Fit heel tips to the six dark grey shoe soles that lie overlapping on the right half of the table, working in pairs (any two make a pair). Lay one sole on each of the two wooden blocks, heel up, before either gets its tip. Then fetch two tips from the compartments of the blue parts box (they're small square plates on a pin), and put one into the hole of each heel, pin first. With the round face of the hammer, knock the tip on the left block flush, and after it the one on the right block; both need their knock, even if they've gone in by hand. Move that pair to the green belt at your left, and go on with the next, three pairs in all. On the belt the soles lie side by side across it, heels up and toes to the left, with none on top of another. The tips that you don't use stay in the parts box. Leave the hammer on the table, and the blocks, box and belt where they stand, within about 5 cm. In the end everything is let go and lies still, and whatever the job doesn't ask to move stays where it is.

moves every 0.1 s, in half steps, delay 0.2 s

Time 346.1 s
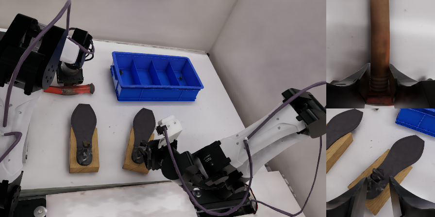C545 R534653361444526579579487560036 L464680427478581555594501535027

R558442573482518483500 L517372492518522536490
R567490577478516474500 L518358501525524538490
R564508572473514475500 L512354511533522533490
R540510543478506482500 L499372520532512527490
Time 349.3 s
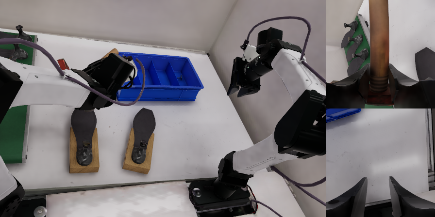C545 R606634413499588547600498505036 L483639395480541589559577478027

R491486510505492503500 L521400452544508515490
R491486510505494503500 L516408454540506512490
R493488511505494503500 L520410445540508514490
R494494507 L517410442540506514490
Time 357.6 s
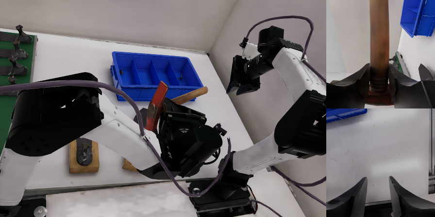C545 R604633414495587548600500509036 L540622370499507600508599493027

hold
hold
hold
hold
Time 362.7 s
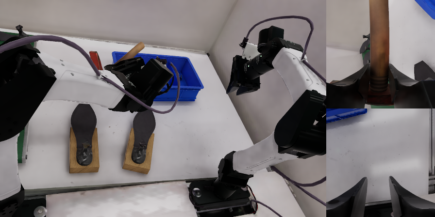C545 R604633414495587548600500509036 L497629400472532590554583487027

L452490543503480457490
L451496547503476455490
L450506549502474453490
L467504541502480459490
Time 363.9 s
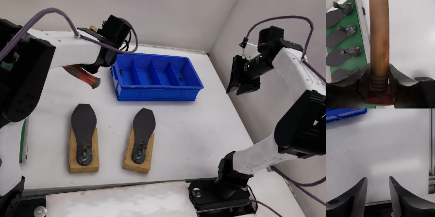C545 R604633414495587548600500509036 L471642416464559572587548504027

L486568548500466452490
L481580551499464448490
L490558539502472459490
L494556538502472459490
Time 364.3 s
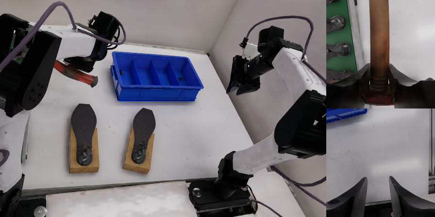C545 R604633414495587548600500509036 L467651420465568565593535513027

L500554541505472456490
L501540544507476463490
L495552542507474458490
L493554544507472456490
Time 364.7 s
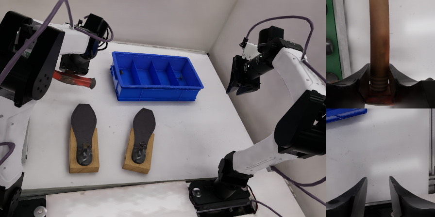C545 R604633414495587548600500509036 L465661423470576558595521522027

L501540544508476459490
L505538545512482470490
L510530540514488479490
L514528541517492484490
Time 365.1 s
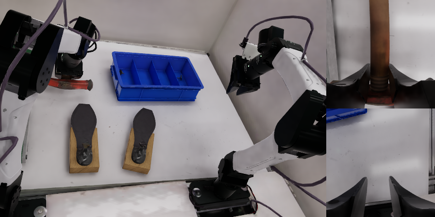C545 R604633414495587548600500509036 L462670424475582552595509531027

L513528536514492487490
L509532529511492488490
L505534522509492490490
L506532518509492490490
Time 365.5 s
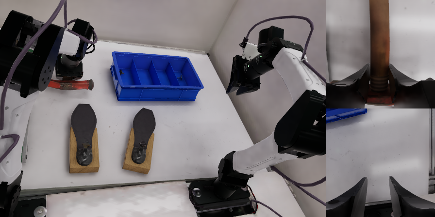C545 R604633414495587548600500509036 L463673426477581554595506532027

L504532516508492492490
L504532516508492492490
L504532516508492492490
L504528516508492492490
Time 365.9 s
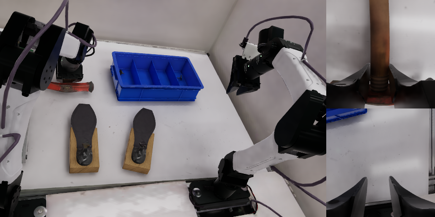C545 R604633414495587548600500509036 L463676427477581554595506531027

L502520515508492492490
L504516517508492492490
L504512517508492492490
L504512516508492492490
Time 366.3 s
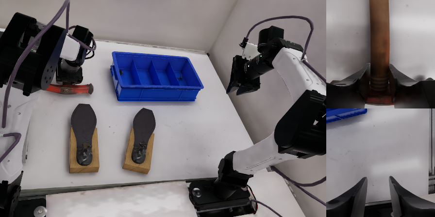C545 R604633414495587548600500509036 L463677427477581554595506531027

L502514515508492492490
L503512513506492493490
L500508508503494495490
L501504504
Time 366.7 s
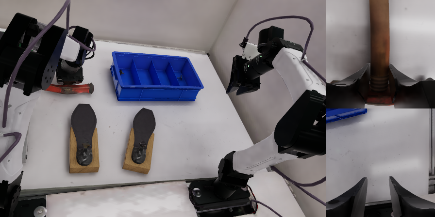C545 R604633414495587548600500509036 L464679428478580556594503534027

L499496504
L500496502
hold
hold
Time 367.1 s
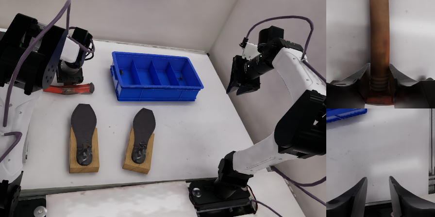C545 R604633414495587548600500509036 L463679428478580556593501536027

L500498500500502500522
L500498500500502500522
L500498500500502500520
L500502492
L499504487493502502500
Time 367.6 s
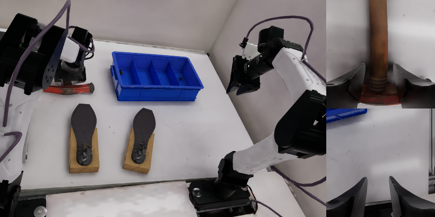C545 R604633414495587548600500509036 L464678430478578558593499536048

L499504487493502502500
L499504487493502502500
L499458487
L498412491
L502368490
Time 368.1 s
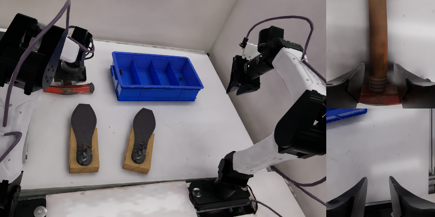C545 R604633414495587548600500509036 L464679429478580557593500536048

L505340487
L512364462500510500500
L518404438496518501500
L524456423491532502500
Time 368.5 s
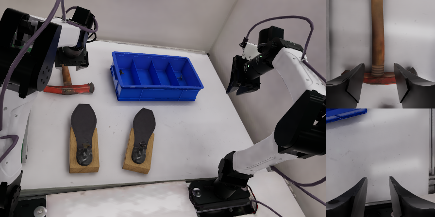C545 R604633414495587548600500509036 L464655431479577561593498536048

L528486424491544502500
L537508421491554502500
L542510424496558501500
L547502428502560499500
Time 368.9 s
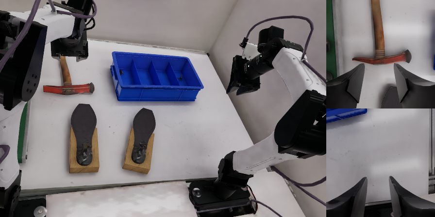C545 R604633414495587548600500509036 L465647420488578562598498522048

L552496433507562496500
L556492436510564494500
L558496434510564494500
L559500432508564494500
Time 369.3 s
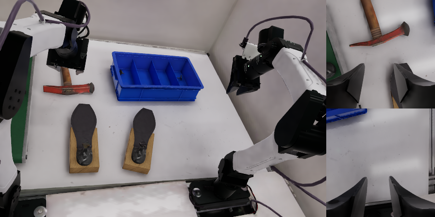C545 R604633414495587548600500509036 L469646408505578563600496497048

L560502429508564494500
L562502427506566493500
L563502425506566493500
L564504421504566493500
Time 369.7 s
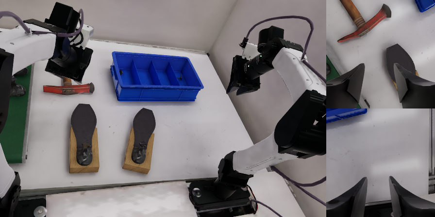C545 R604633414495587548600500509036 L475644397523575562596494472048

L561510414500566494500
L559514408496566493500
L560516404494566492500
L558518401492566492500
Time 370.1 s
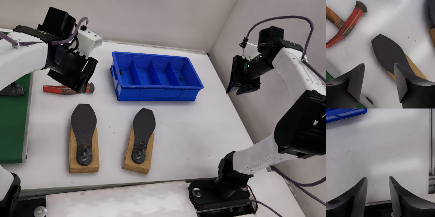C545 R604633414495587548600500509036 L481641388541571557585493447048

L559518398492568492500
L557516397492568492500
L556518395490568491500
L554518394490566491500
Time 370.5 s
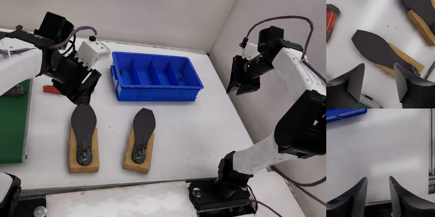C545 R604633414495587548600500509036 L487640377557570544567492426048

L552518394488566491500
L547522405486568490500
L541524413486568490500
L532536430486552490500
